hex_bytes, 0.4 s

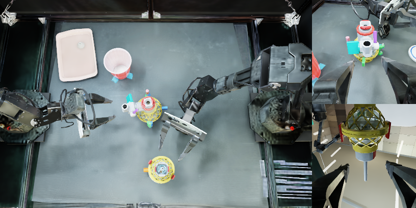R 51 796 66, -46 0 -89, 89 1 -46, 59. L -140 784 200, 91 37 20, 23 -3 -97, 40. Camera 934, 1 96 27, 100 -1 0

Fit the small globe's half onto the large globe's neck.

8008008008008008000217F780485C80080080052A
